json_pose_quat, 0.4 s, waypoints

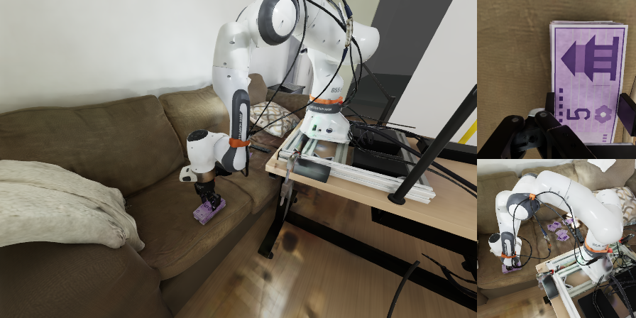R 295 468 207, 0 -1 -100, -99 14 0, 62. Camera -76 812 779, 44 -70 -56, -85 -53 0
{"arm": {"position": [0.295, 0.468, 0.207], "rotation": [0.003, 0.657, -0.754, 0.003], "gripper": 0.062}}

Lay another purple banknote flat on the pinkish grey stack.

{"arm": {"position": [0.295, 0.468, 0.210], "rotation": [0.003, 0.656, -0.755, 0.003], "gripper": 0.088}}
